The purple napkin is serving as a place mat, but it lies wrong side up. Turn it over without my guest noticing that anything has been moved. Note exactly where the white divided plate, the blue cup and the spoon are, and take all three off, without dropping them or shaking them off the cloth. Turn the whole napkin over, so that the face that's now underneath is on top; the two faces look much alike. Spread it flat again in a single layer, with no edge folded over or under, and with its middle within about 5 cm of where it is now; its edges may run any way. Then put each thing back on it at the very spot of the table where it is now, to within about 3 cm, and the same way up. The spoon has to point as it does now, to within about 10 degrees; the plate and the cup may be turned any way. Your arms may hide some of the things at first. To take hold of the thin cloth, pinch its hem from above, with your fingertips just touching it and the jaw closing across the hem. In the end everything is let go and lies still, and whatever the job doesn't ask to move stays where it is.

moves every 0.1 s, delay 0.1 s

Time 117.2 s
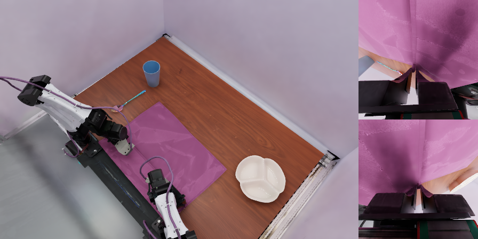C559 R505793325529592525569462562008 L431792409529591528433541437008

R500500498 L499502496497501501492
R500500498 L499502496
R500500498 L499502496
R500500498 L499502496
R500500498 L499502496
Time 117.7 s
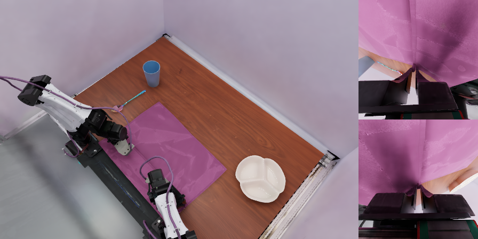C559 R505793325529592525569462562008 L431792408529591528433540438008

R500500498 L499502496
L499502496
L499502496
L499502496
L499501496
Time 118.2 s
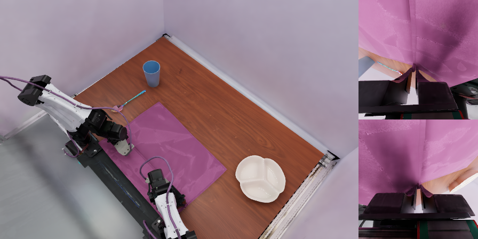C559 R505793325529592525569462562009 L431792408529592528433540438008

L499502496
L500502496
L500501496
L500501496
L500501496
R507499506 L507500503
R514498512 L513499509
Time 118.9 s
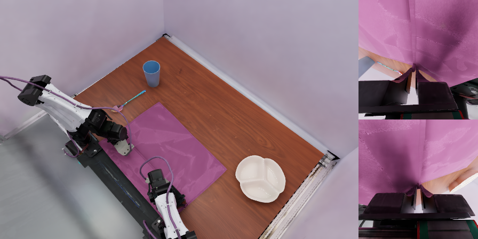C559 R505793325529592525568462562009 L430792408529592528432540438008

R521497518 L520498515
R527494524 L527494521
R534491535503497495492 L537490530504502498492
R540491542504497493492 L543489538507502496492
R535491539505497492492 L537490534508502496492
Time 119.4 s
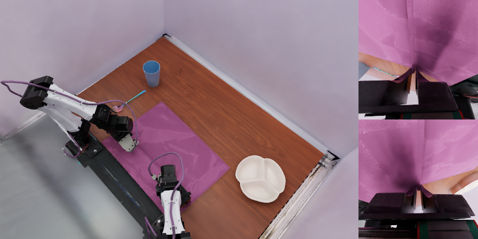C559 R510794328523595520573470562009 L435794412524595519431530434008

R535490542506497492492 L539489536509502494492
R538489544507497492492 L541489539509501494492
R535489539507498493492 L537488537509500494492
R538489542508498493492 L541488540509500494492
R540489543507498493492 L542489540509500494492
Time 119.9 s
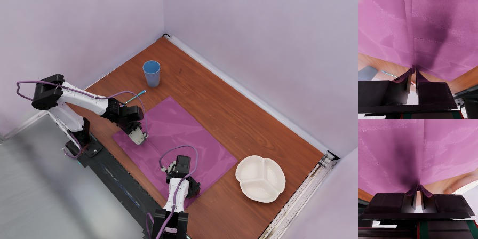C559 R519795337523595519571470563009 L444795420524595519430530435008

R536489539507499493492 L537489537509499494492
R539489543507499493492 L540489540509499494492
R540490544507499492492 L541489541508499494492
R537489540507499493492 L537489538508499494492
R541490542507500492492 L540489540508499494492
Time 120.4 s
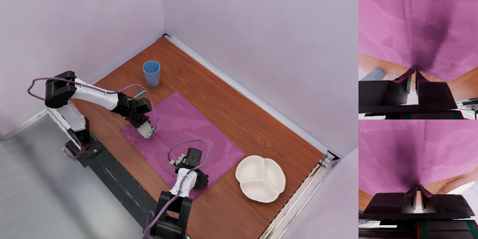C559 R529795346524595519571469564009 L454795429525595519430531436008

R541490542507499493492 L541489541508499494492
R537490539507500493492 L536489537508498494492
R541490542507500493492 L539490540508498494492
R541491543507499494492 L539490540507499494492
R537490538507499494492 L536490538507498495492
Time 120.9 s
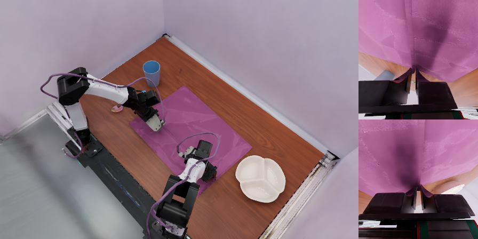C559 R539795354526594520570467563009 L464795438526594521430533437008

R540491541507500494492 L539490540507498494492
R538491540507499495492 L537491538507499495492
R536491538506499495492 L533491537507498495492
R534492536506499495492 L532491535506498495492
R530492532506499495492 L527492531506498496492
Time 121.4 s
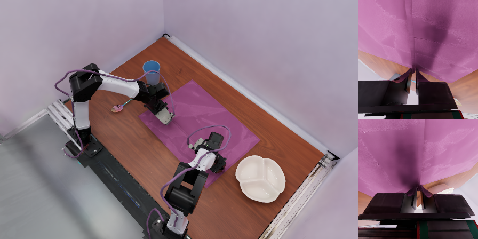C559 R549795364527594522570465563009 L475795447528593522431535437008

R530492530505500495492 L526492531506498496492
R528492528505500495492 L524492528506498497492
R524492525505499496492 L520492525505498497492
R521492522505499496492 L517492522505498497492
R519492520505499496492 L515492521505498497492
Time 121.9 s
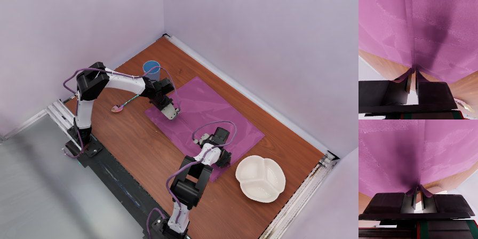C559 R555795370528593523569464562009 L481795453529593523431537438008

R519493520504500496492 L515492520505498497492
R519492520504500496492 L515492521505498497492
R520492521504500496492 L515492521505498497492
R517492518504500497492 L513492519505498497492
R515493515504500497492 L511493517504498498492
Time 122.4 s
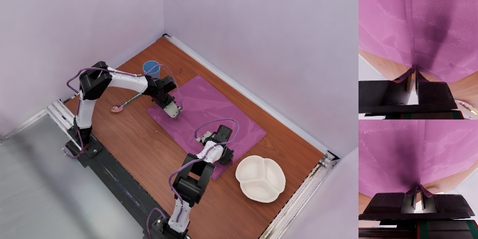C559 R558795373528593523569463562009 L483795456529593524431537438008

R513493514504500497492 L509493515504498498492
R512493513505500497492 L509493514504498498492
R512492513505500496492 L508492514505498497492
R512492513505500496492 L508492514505498497492
R511493513504500496492 L507493513505498497492
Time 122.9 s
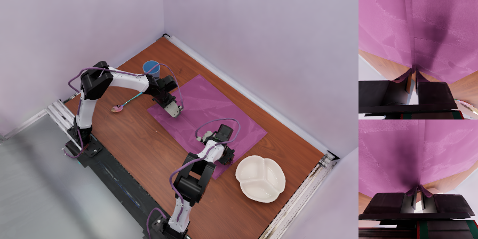C559 R558795373528593523569464562009 L484795457529593523431537438008

R510493512504500497492 L506493512504498497492
R507495508503500497492 L505494510504498498492
R505496504502500498492 L503495507504499499492
R503497501 L502497504503499499492
R501498500 L500497502
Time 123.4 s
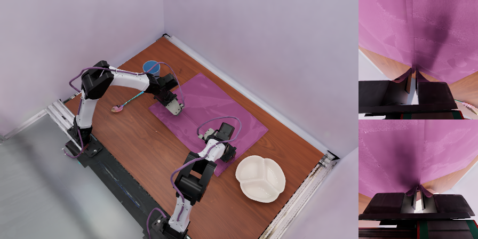C559 R561793377530592527568460561009 L486793459531592526433540438008

R501499498
R500499498
R500499497
R500499497
R500499498 L498500499
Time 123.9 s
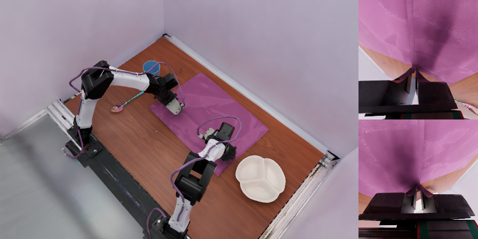C559 R561793377530591527568459561009 L486793460531591527433541438008

R500499498 L498500499
R500499498 L498500499
R500499497 L498500499
R500499497 L498500499
R500500497 L498500499
R500499498 L498500499
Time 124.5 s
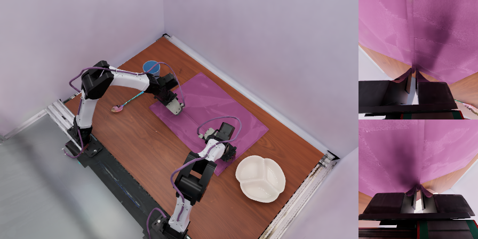C559 R561793377530591527568459561009 L486793460531591527433541438008

R500499498 L498500499
hold
hold
hold
hold
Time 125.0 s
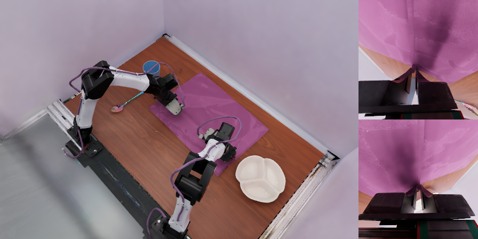C559 R561793377530592527568460562009 L486793460531591527433541438008

hold
hold
R499493499503500497492 L499493499502500498492
R498487498505500495492 L498487498504500496492
R497478497508500492492 L497477497508500492492
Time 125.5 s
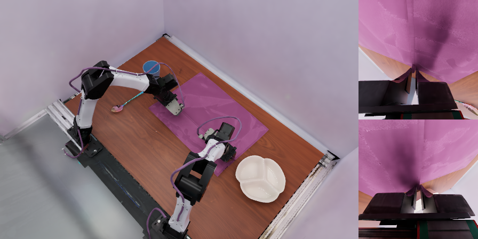C559 R561793377530591527568459561009 L486793459531591527433541438008

R496474495511500489492 L498469498511500489492
R496470495513501485492 L498463498513500486492
R496468496514501483492 L499461500514499485492
R491467493516502480492 L494462496516499483492
R487467488518502479492 L490463492518499482492
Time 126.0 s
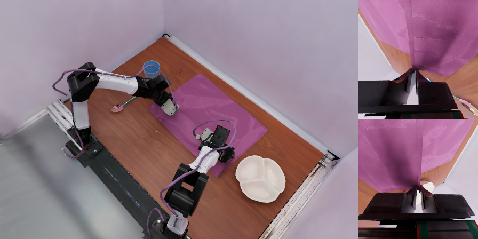C559 R559782374540583538561445556009 L483783456543582537439557444008

R482470484519502478492 L486464487520499480492
R482469483520503478492 L486463487521499478492
R482471482521503478492 L486464486521498478492
R480472480521504478492 L485465485520498478492
R477477477521504479492 L482468483519498478492
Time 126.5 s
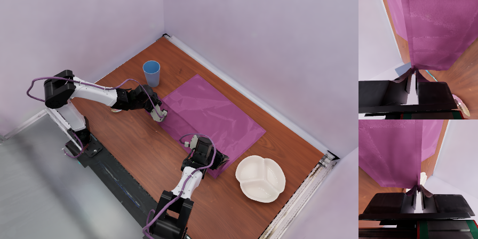C559 R550772366556563553545423545009 L473773448558563551453578459008

R475479475521504480492 L479471481519498478492
R474485474518504483492 L478476480516498481492
R474489472516504487492 L478479478513498483492
R473496471512504492492 L477485477508497488492
R472502469508504496492 L475491476505497491492
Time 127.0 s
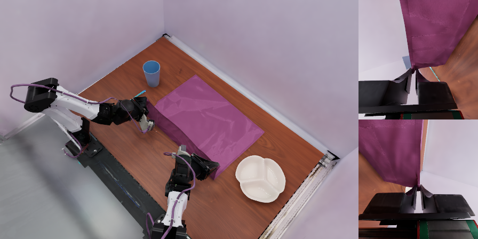C559 R539766357566540563526408530009 L462768438568540561468591476008

R471510468505504500492 L474498475501497495492
R472518469502504503492 L474507476498497498492
R480523474500504504492 L481511483497497500492
R485527477498505507492 L484516486495498504492
R488528480497505508492 L486518488494498505492
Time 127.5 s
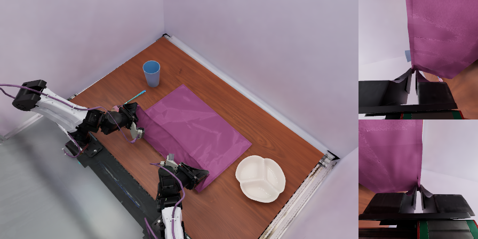C559 R528765348568534565522406526009 L453766429570533563474594479008

R488527481496504508492 L487517487493499506492
R488522483497503507492 L488514489494499505492
R493515488498503505492 L492510493495498504493
R494512490498503504492 L494507495496498503492
R495509492498503503492 L496505495497498503492
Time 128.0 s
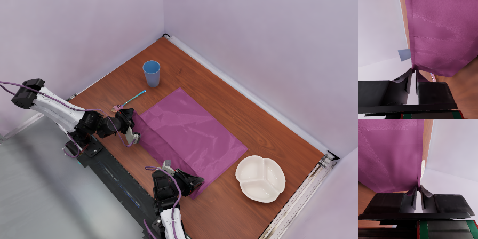C559 R524771343566542562529409530009 L449772425569541560468591473008

R494508492499503503492 L496504495497498503493
R494508492499503503492 L496503495498498503493
R495507492499504503492 L496502495498498503493
R496506493499504502492 L497499496499498503493
R498504495500504501492 L499497498499498502492
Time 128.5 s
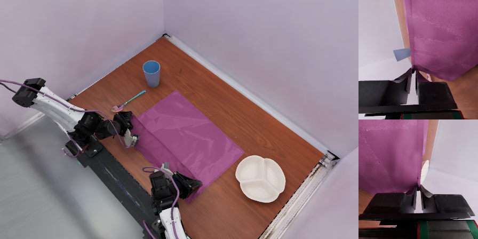C559 R522774341564547561533412533009 L446775423567546558466589470008

R500502496501503500492 L500495499
R501500498502503499492 L501494500
R501499498502503499492 L502494500
R501500498501503499492 L503494500
R501499498502503499492 L503493500
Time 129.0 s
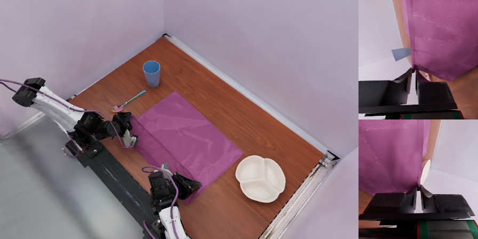C559 R521775340564549560535413534009 L445776422566547558465588468008

R501499499502502498492 L503494500
R501498500502502498492 L502496500
L501498501
hold
hold
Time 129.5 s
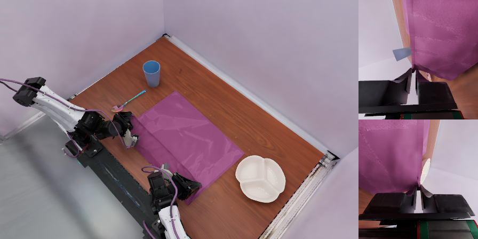C559 R521775340565547559534412533009 L446775422565548559464588469008

hold
hold
hold
hold
hold
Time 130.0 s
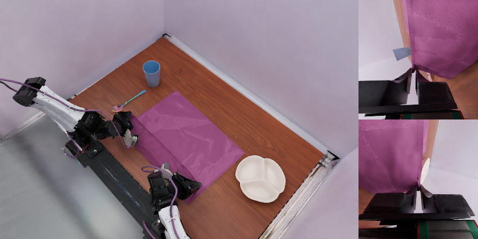C559 R521774340566546559534411532009 L446774422565547559464588469008

hold
hold
hold
hold
hold
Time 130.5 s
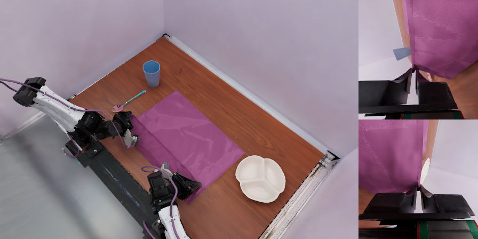C559 R521774340566546559534411531009 L446774422565547559464588469008

hold
hold
hold
hold
hold
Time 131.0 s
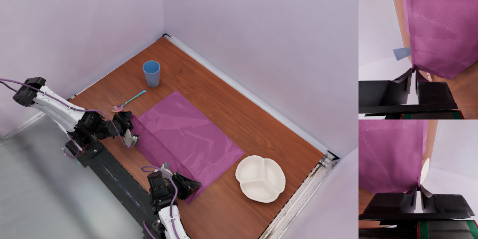C559 R521774340566546559534411531009 L446774422565547559465588469008

hold
hold
hold
hold
hold
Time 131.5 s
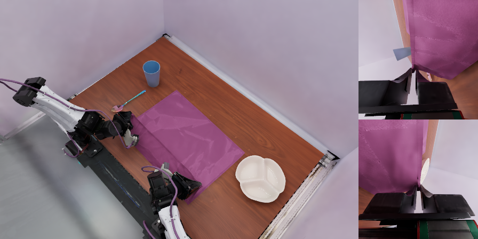C559 R521774340566546559534411531009 L446774422565547559465588469008

hold
hold
hold
hold
hold
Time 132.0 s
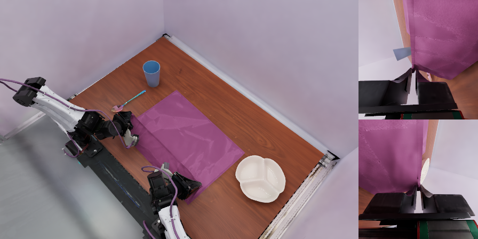C559 R521774340566546559534411531009 L446774422565547559465588469008

hold
hold
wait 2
R508494505501500499492 L507494507502500499493
R515488511503500497492 L513487514504500497493
R522481517505500495492 L519481521506501494493
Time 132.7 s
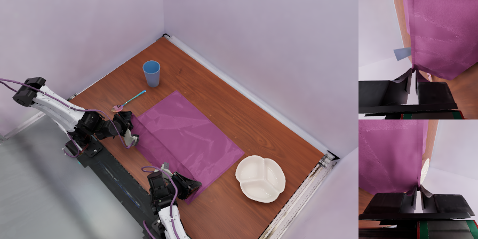C559 R522774340566545560533411531009 L447773423566546560466589469008

R526477521505499493492 L523478523507501494493
R524480522504497492492 L522481522508502495493
R522483521503496492492 L520486520508502497493
R514489515501496494492 L513491514507502499493
R512490513501497494492 L510493512506501499493
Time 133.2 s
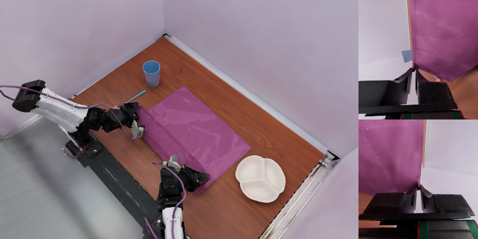C559 R531767347569537562529407522009 L455766431570537562474593473008

R511491511501498495492 L508494511506501499493
R512494510500498496492 L507495512505500499493
R511495508500499497492 L505497510504500500493
R509496507500499497492 L504499509503500501493
R509497506499499497492 L503500508503499501493
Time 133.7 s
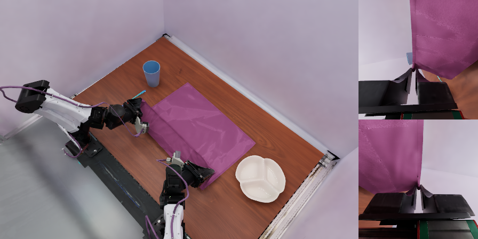C559 R534765351570532564525405520008 L459763434572531562478595478008

R509497505500499497492 L503499509503499501493
R510497505 L504498509503499500493
R509497505 L503497509503499500493
R507498503 L502498507
R505499501 L500499505
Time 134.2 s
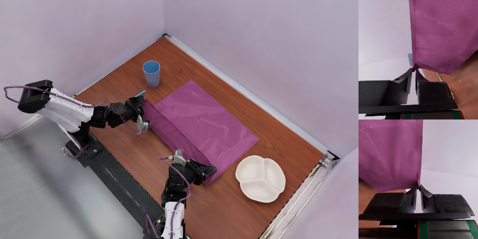C559 R537764353570529565523404519008 L461763437573529562479596480008

R504499500 L499500504
R504499500 L498500504
R504499500 L498501504
R504500500 L498501504
R503500500 L498501503
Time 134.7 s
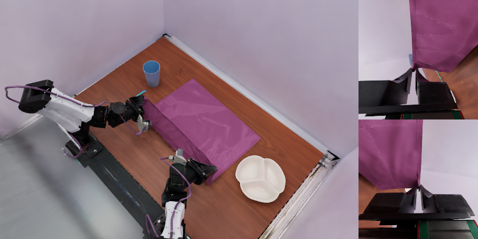C559 R537764353570529565522404519008 L461762437573528562479596481008

R503499499 L498501503
R502499499 L498500503
R502498499 L498500503
R501498499 L498499502
R501498499 L498499502
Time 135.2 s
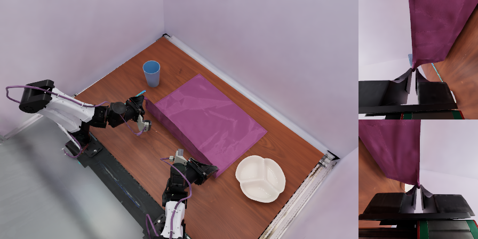C559 R537764353569530566522405520008 L461763437572529563478596481008

R501498499 L498499501
R501498499 L498499501
R501499499 L498499501
R501499498 L498499501
R501500498 L498500501
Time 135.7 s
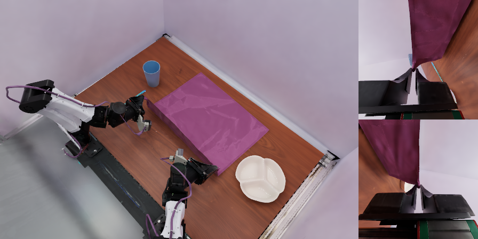C559 R537764354569530566522405521008 L461763437572529563478596481008

R501500498
R501500498
R501500498
R501500498
R501500498
R501500498
R501500498
R501500498
hold
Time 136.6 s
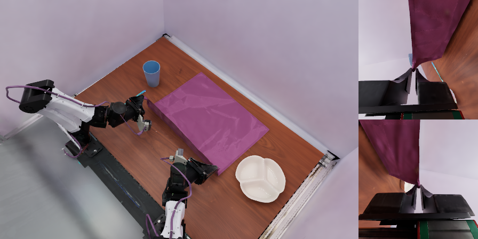C559 R538764354569530565522405521008 L461763437572529563478596481008

hold
hold
hold
hold
hold
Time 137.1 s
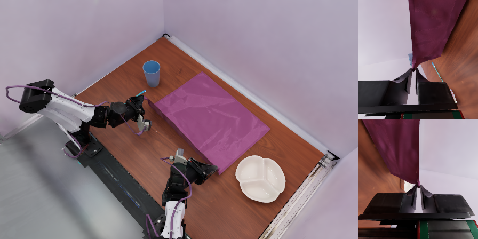C559 R538763353570530565522405521008 L461763437572529563478596481008

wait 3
R496507496500501499492 L495506497
R492513492 L492512493
R488520488 L487519489
R486528485 L484525487
R480531480497500503492 L479528482497500503493
R475531476496500507492 L476528477494500505493
